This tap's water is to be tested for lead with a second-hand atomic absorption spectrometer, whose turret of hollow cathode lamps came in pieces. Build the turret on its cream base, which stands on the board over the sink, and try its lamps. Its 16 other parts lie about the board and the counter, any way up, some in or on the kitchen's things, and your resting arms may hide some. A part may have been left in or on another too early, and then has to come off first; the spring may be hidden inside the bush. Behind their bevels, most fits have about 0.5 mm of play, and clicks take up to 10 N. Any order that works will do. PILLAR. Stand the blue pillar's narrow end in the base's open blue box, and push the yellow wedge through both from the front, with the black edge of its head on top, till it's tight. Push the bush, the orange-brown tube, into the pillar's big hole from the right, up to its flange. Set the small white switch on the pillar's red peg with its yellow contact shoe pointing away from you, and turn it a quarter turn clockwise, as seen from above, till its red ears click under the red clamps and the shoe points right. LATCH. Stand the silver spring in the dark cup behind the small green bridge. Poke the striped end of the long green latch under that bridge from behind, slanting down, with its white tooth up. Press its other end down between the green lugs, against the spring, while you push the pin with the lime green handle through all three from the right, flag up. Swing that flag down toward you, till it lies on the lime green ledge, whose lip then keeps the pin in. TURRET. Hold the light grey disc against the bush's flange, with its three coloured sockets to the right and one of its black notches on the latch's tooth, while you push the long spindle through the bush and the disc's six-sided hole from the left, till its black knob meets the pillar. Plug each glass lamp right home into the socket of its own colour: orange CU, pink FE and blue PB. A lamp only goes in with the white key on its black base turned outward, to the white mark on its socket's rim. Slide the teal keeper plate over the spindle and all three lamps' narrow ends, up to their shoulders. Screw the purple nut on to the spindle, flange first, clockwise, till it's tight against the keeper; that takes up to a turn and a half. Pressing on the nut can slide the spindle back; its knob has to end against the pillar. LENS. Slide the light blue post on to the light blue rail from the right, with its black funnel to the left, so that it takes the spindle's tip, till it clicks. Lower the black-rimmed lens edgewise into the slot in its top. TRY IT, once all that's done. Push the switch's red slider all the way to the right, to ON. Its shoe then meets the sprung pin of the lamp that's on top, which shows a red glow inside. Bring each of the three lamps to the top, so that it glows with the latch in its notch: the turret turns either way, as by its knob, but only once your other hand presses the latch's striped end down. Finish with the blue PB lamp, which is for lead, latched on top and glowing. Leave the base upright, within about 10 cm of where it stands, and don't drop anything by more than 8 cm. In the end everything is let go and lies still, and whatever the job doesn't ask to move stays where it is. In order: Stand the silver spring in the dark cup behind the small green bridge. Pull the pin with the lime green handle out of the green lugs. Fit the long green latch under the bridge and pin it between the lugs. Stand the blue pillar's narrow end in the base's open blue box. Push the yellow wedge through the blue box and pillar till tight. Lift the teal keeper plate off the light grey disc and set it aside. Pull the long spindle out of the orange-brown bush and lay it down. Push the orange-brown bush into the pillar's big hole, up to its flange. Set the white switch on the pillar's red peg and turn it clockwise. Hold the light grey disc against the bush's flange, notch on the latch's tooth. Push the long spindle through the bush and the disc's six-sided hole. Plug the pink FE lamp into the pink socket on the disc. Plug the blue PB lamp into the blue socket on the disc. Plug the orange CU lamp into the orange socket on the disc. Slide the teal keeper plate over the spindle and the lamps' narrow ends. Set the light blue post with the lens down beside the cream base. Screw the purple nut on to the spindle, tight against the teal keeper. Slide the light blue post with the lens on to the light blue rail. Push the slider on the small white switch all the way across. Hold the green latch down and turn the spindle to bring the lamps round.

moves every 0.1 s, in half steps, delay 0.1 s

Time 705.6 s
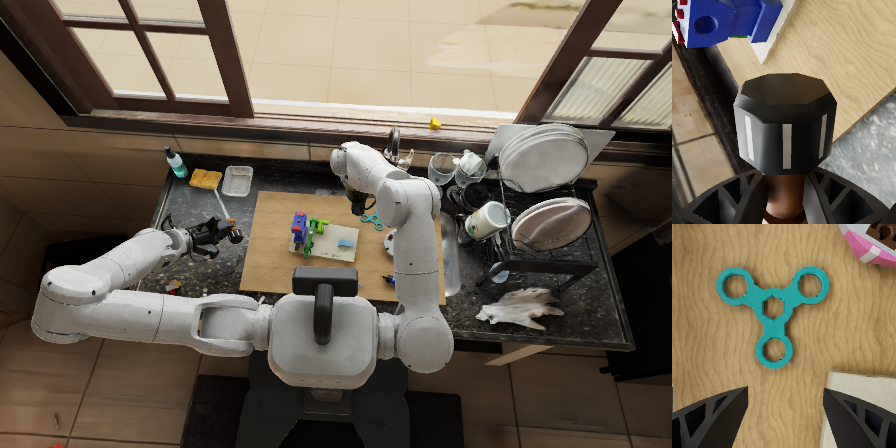C562 R521781415517598496492497400043e538673357 L421767390557560557450580467024e382668299

R482472495499506508500 L512492503505494492490
R482472495499504508500 L512492505505494492490
R484472497499504508500 L512494505505492492490
R484472495499506508500 L512492505505492492490
